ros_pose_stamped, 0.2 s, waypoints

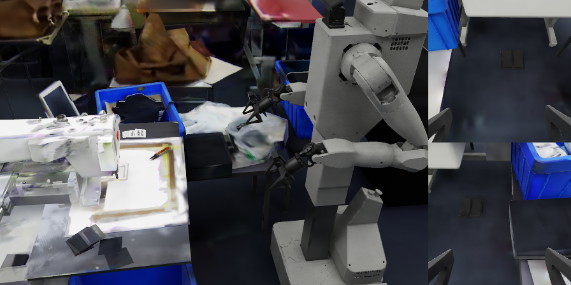R 370 -242 423, 80 1 -61, 1 -100 0, 89. L 360 243 409, 78 -3 -63, -2 -100 2, 89. Base. Head 0 29. Camera 749 1581 1540, -10 -82 -56, -99 12 0
right_pose: {position: {x: 0.3699, y: -0.2419, z: 0.4234}, orientation: {x: -0.896, y: -0.006, z: -0.444, w: 0.003}}
right_gripper: {position: 0.0890}
left_pose: {position: {x: 0.3597, y: 0.2434, z: 0.4088}, orientation: {x: 0.903, y: -0.006, z: 0.429, w: 0.013}}
left_gripper: {position: 0.0891}
base: {forward: 0.0000, left: 0.0000, turn_left: 0.000}
head: {pan: 0.000, tilt: 0.504}

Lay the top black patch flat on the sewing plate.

right_pose: {position: {x: 0.3700, y: -0.2418, z: 0.4240}, orientation: {x: -0.896, y: -0.006, z: -0.444, w: 0.004}}
left_pose: {position: {x: 0.3603, y: 0.2434, z: 0.4091}, orientation: {x: 0.903, y: -0.006, z: 0.430, w: 0.013}}
base: {forward: 0.0198, left: 0.0002, turn_left: -0.002}
